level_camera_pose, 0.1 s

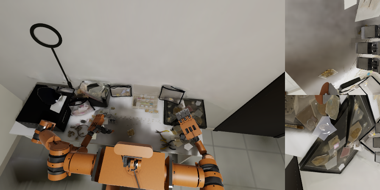R 381 1233 449, 28 95 14, -47 26 -84, 112, tips -128 -32 146, -221 -158 112, -197 -190 111, -170 -216 97. L -234 1280 454, 68 63 -37, -12 60 79, 75, tips -133 52 135, -167 137 129, -143 166 128, -118 189 105. Camera 1356, 2 85 53, 100 -2 0
R595808362528595514453526416112t500500500i500500500m500500500r500500500 L441820363568563463488560579075t500500500i500500500m500500500r500500500

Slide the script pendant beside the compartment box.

R595808362528595514453526415112i500500501r501500500 L441820365568563463488560579074m499501500
